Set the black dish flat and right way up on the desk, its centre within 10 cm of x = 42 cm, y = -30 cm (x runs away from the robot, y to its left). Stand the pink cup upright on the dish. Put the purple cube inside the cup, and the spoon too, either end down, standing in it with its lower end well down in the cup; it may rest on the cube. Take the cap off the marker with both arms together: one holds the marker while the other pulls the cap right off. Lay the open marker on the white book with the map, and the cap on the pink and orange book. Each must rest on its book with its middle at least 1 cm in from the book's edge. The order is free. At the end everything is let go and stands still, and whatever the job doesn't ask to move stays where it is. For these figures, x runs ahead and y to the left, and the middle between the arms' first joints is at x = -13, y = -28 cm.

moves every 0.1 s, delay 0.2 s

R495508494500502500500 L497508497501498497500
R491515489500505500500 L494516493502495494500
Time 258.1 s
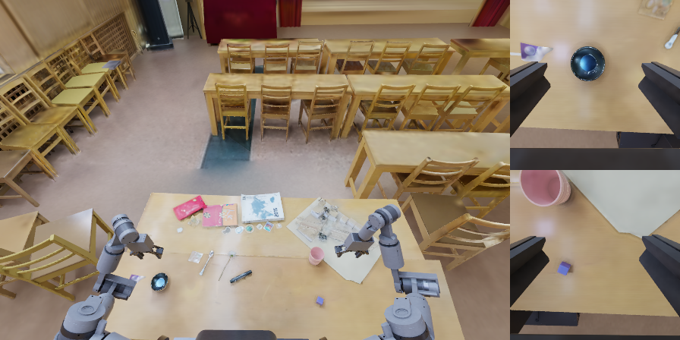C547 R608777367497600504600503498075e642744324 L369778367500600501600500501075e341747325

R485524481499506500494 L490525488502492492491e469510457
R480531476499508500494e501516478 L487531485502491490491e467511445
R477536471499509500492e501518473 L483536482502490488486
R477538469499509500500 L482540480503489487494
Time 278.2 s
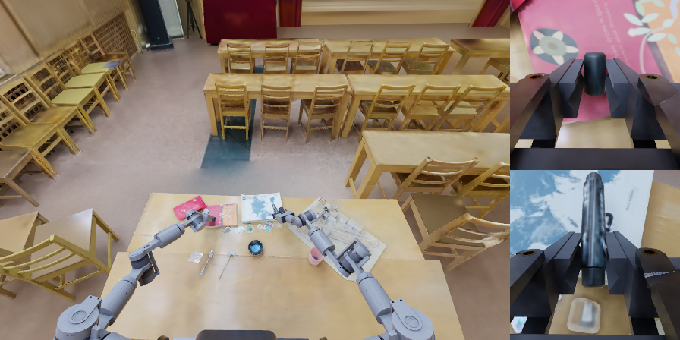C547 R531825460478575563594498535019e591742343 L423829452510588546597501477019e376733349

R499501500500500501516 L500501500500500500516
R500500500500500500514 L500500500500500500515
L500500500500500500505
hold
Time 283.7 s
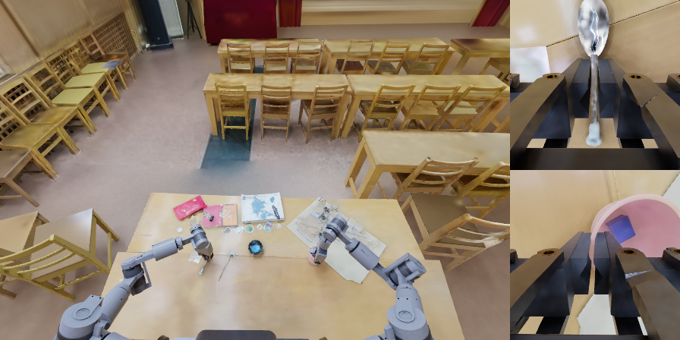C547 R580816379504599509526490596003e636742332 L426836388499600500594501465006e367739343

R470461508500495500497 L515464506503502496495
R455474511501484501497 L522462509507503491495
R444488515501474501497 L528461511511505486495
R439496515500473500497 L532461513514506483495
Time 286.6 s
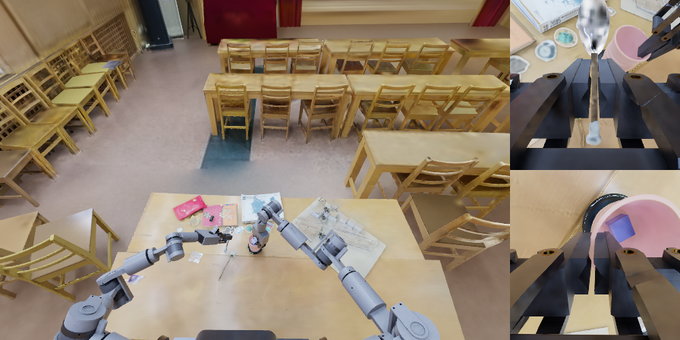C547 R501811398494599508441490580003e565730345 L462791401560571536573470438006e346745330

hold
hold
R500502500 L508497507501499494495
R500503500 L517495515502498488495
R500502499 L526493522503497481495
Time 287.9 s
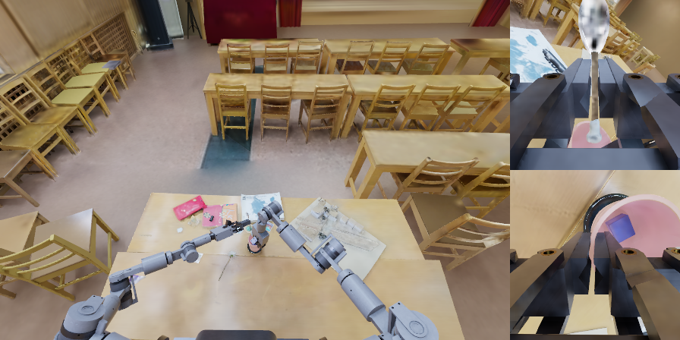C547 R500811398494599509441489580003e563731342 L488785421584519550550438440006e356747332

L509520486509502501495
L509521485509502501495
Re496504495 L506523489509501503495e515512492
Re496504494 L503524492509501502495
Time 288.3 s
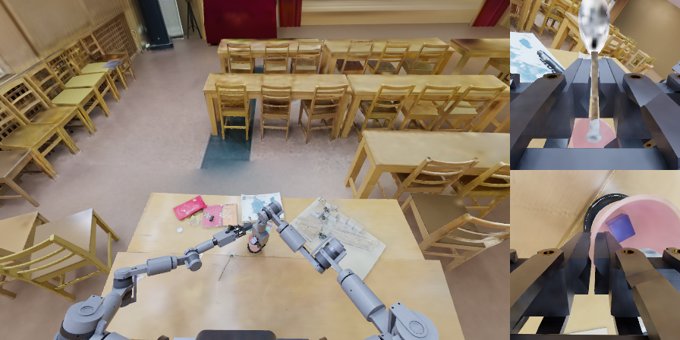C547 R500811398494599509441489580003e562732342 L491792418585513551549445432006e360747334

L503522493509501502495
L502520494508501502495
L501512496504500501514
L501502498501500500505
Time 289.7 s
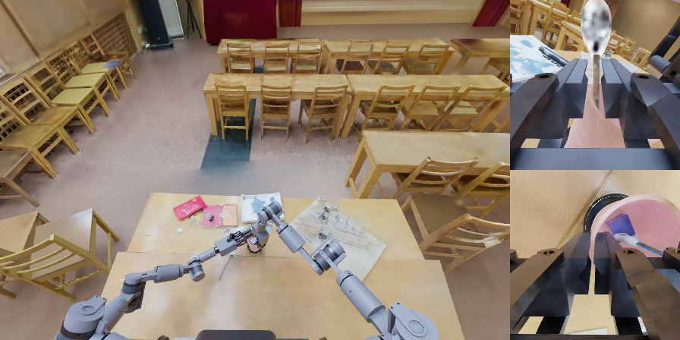C547 R500811398494599509441489580003e561732341 L491803415585508552550458424015e369752331

L499501501500500500507
Re497503496
Re497503496
hold
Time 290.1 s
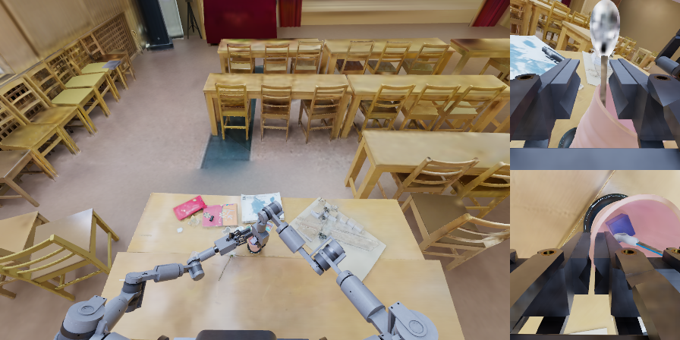C547 R500811398494599509441489580003e561732341 L491804416585508552550458424026e369751331

hold
hold
L492499495
L483499490
L478498487
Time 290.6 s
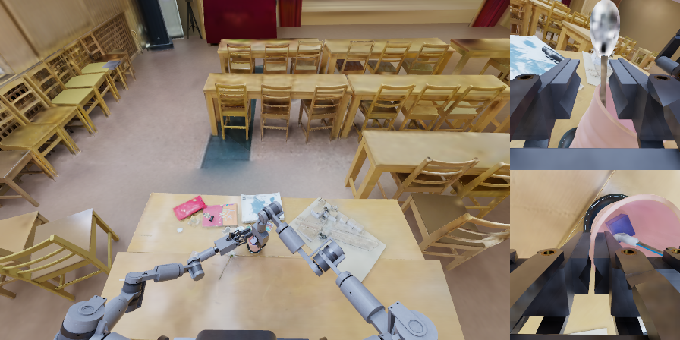C547 R500811398494599509441489580003e560733340 L491802414585507551549458424026e367751331

L475497485
R501501500500500500517 L472495483500500500511
R501501500500500500517 L469494482500500500511
R501488498500500500514 L463491479500500500525
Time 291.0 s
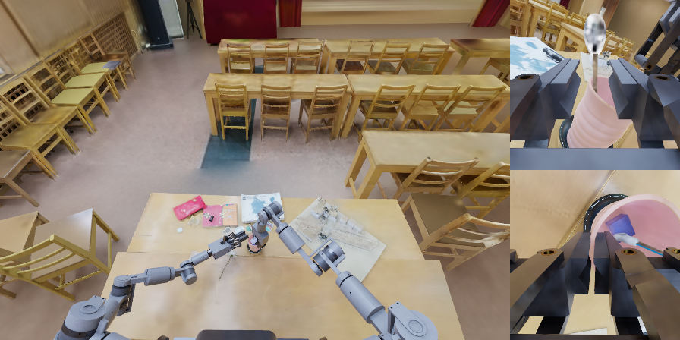C547 R500812398494599509441489580004e561733340 L482801409585507552549458424028e357751327

R501475498 L459487475500500500520
R509466489500500500517 L460488476499500501527
R517459479500500500517e510512496 L463490478499500501517e462490476
R523466472500500500538e513519491 L472491484500500500517e473493480
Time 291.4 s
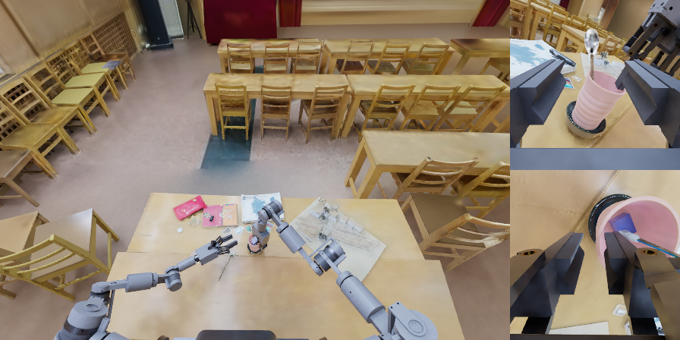C547 R502805396495599509440490580021e562734340 L466796400586507551549458424055e339748320

R526474466500500500529 L481496488500500500509
R522481472500500500530 L490498495500500500506
R516488481499500500515 L497500499
R508495491499500500509
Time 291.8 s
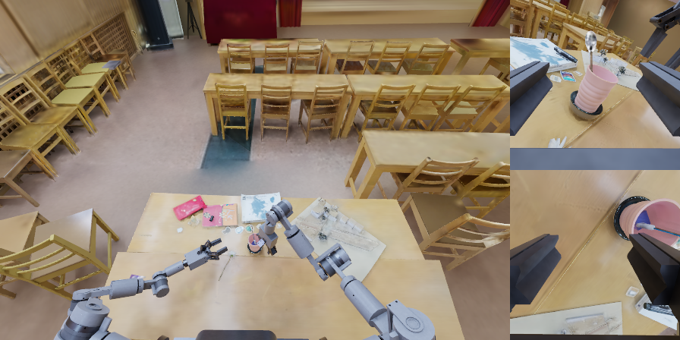C547 R512790383495599509440489580065e568740338 L455794393585508551550458424073e328744314

R502499498
hold
hold
hold
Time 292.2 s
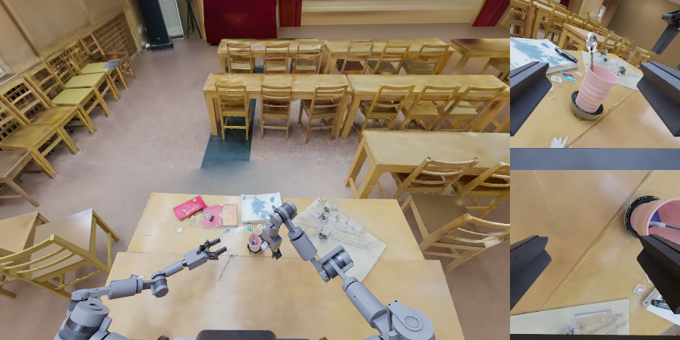C547 R514789380495600508440490580072e569741337 L455794393585508551550458424073e328744313

hold
hold
hold
hold
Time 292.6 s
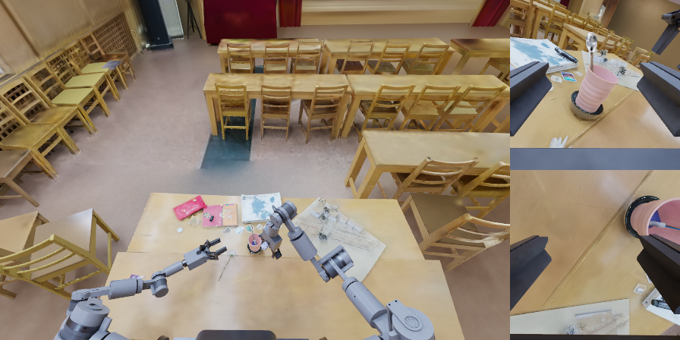C547 R514789380495600508440490580072e569741337 L455794393585508551550458424073e328744313

hold
hold
hold
hold
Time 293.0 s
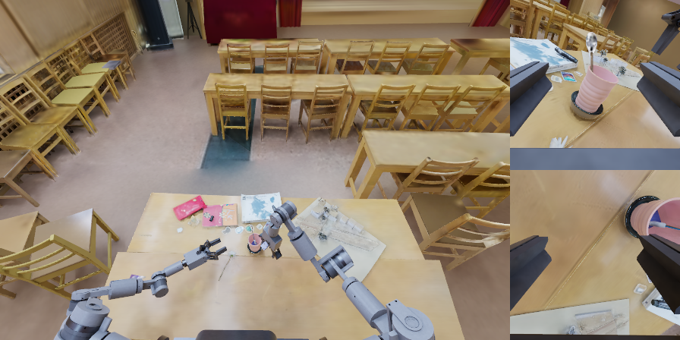C547 R514789380495600508440490580072e569741337 L455794393585508551550458424073e328744313

hold
hold
hold
hold
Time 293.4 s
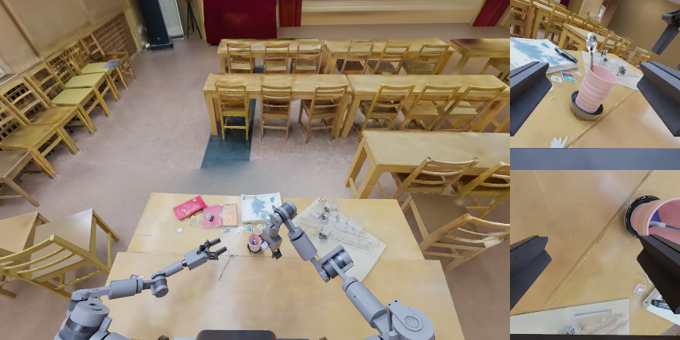C547 R514789380495600508440490580072e569741337 L455794393585508551550458424073e328744313

done
